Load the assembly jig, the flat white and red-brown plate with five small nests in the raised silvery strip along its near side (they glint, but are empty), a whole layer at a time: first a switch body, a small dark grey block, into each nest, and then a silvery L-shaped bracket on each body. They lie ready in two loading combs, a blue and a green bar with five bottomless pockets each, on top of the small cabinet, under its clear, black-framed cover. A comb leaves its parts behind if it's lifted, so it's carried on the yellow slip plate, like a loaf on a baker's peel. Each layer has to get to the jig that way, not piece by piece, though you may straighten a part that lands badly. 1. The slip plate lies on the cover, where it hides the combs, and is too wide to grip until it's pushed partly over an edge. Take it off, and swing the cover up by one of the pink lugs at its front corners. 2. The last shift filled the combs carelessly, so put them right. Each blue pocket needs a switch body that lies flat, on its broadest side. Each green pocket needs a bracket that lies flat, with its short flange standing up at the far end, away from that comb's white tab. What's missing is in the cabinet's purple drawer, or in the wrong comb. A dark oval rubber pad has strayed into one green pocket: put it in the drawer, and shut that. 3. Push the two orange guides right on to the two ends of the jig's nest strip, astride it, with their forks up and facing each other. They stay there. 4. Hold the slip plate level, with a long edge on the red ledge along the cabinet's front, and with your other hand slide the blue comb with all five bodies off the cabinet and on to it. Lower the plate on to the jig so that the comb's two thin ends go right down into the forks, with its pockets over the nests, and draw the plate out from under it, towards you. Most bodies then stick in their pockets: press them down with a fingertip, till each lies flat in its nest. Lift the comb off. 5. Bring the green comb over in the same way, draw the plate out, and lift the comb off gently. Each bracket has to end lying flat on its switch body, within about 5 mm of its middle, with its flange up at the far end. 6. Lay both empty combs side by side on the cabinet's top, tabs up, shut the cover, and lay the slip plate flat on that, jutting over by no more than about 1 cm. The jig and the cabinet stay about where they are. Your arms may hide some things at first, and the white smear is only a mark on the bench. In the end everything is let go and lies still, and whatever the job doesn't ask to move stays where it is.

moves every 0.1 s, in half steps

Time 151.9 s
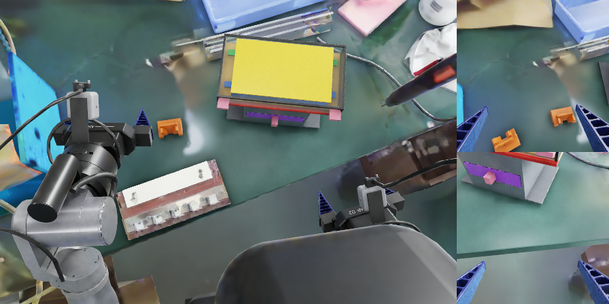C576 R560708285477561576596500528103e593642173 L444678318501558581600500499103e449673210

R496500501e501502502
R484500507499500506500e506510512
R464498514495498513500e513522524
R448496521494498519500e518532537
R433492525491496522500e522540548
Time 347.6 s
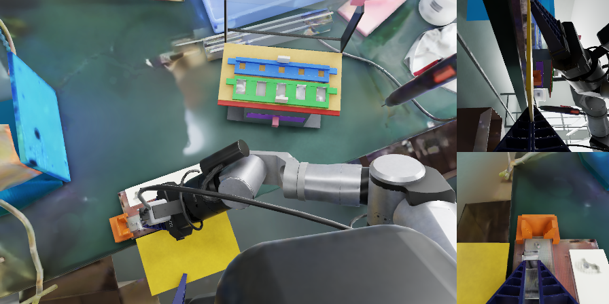C576 R450724265420552471466499594014e565655271 L475724239518500598500400500002e447661168

R492494498495502505500
R491494496
R489494495
R489494495
R489494495
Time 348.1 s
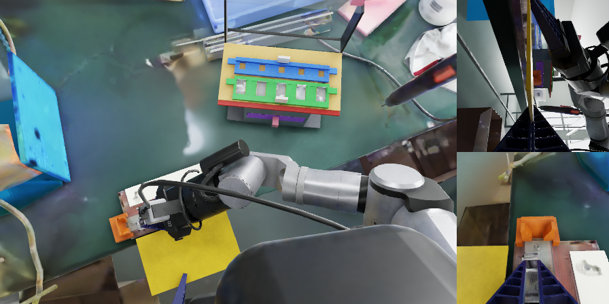C576 R450724265419552471467500594014e564658268 L475724239518500598500400500002e447661168

R491494496
R493494496
R495494497
R495494497
R495494497
R497496497
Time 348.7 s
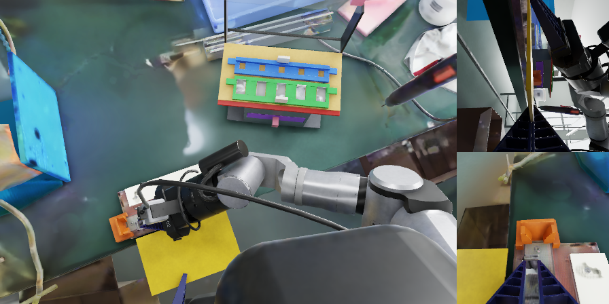C576 R449723265419551471467500594014e564658267 L475724239518500598500400500002e447661168

R499498498
hold
hold
hold
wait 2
R500500500500500500509
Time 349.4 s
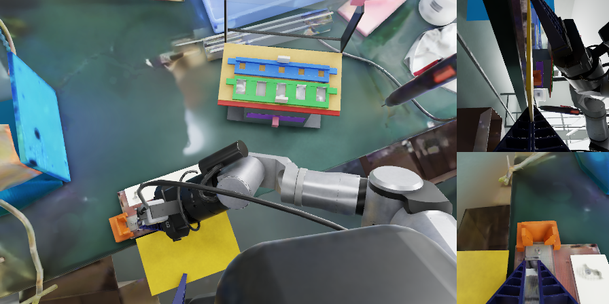C576 R449723265419551471467500594014e564658267 L475724239518500598500400500002e447661168

hold
hold
hold
hold
R500500500500500500514
R500500500500500500512
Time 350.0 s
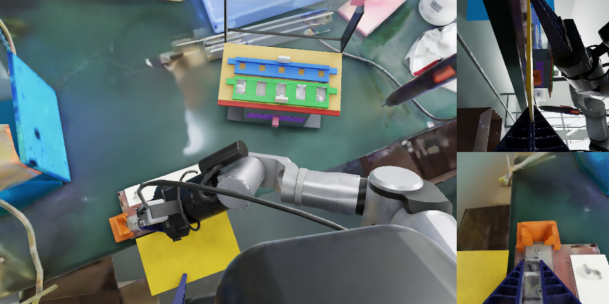C576 R449723265419551471467500594022e564658267 L475724239518500598500400500002e447661168

R500500500500500500507
hold
hold
hold
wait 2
R503490503504500491512
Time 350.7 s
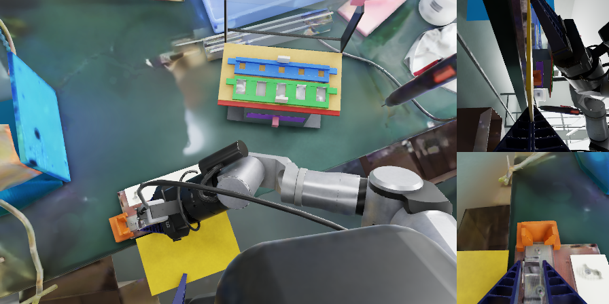C576 R449723265419552472467501594028e564658268 L475724239518500598500400500002e447661168

R509478506506500483512
R509468506511496480519
R511472505509496478513
R503482503505498489508
R501494502
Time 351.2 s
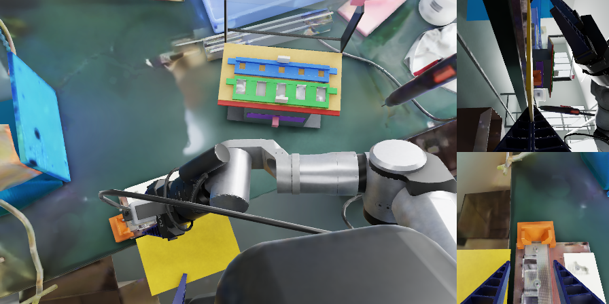C576 R450717266428564474466500594049e562650276 L475724239518500598500400500002e447661168

R504504501
R504504501
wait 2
R502510500505500487495
R500518498510500474495
R496514493513498470494
R499516496513500470494
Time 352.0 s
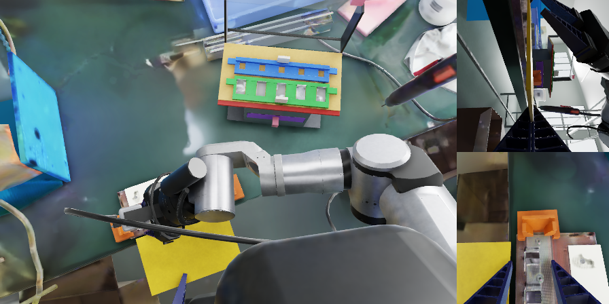C576 R451720265438575478467500594044e556647277 L475724239518500598500400500002e447661168

R498510500508500481494
R496508501504498493494
R498512501501500494494
R495510497501500494494e479488503
R494508499500500498494e483488504
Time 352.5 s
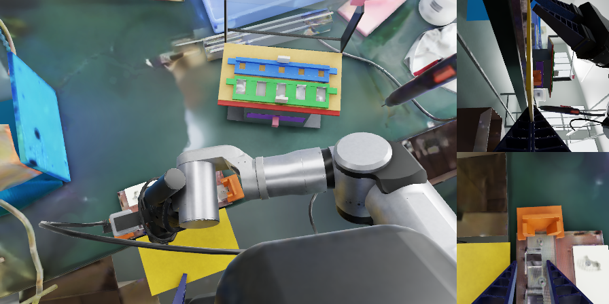C576 R450723264446582481467500594034e549644277 L475724239518500598500400500002e447661168

R494508501502500499494
R494510499502500499494
R494504499500500500495
hold
hold
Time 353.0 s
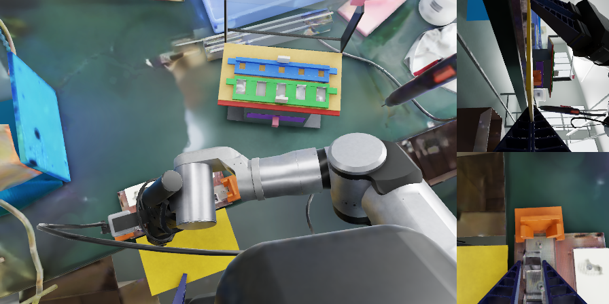C576 R449725264447582481467500594025e547644277 L475724239518500598500400500002e447661168

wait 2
R500500500500500500495
R500500502500500500495
R500500502500500500494
R500500500500500500494
R500500500500500500494
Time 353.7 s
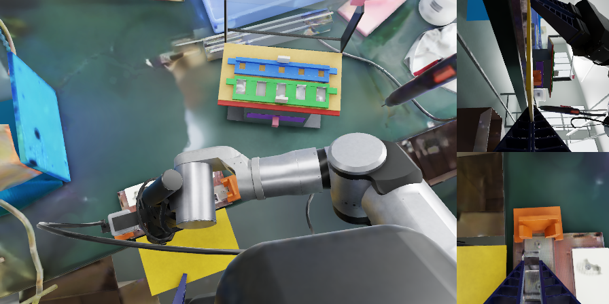C576 R449725265446582481467500595017e547644277 L475724239518500598500400500002e447661168

R500500500500500500494
R500500500500500500494
R500500500500500500495
R500500500500500500495
R500500500500500500507
